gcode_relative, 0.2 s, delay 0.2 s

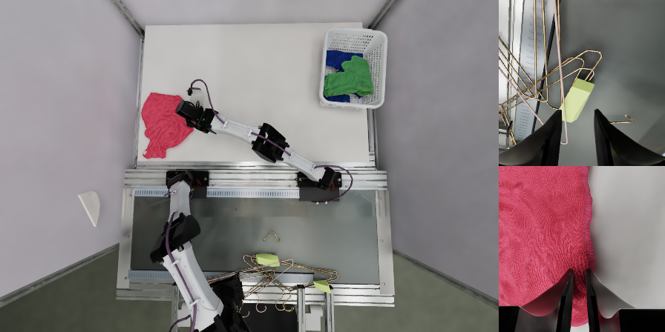R 281 299 20, 46 52 -72, 18 -85 -50, 9. L -372 56 162, -12 12 -99, 96 27 -8, 23. Camera -6 -6 853, 8 3 -100, 1 -100 -3

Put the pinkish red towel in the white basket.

T1 G91 G1 X0.4 Y-0.5 Z1.6 A0.1 B-0.3 C-0.3 S0.0
T2 G91 G1 X0.3 Y0.1 Z-0.1 A0.0 B0.0 C0.0 S23.8
